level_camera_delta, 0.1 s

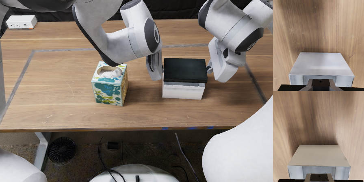R 267 576 604, -35 93 5, -8 2 -100, 0. L 84 581 617, 38 93 -2, 6 -1 100, 0. Camera 695, -1 76 66, 100 2 0

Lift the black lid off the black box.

R495500532498498502500 L517493531499501500500
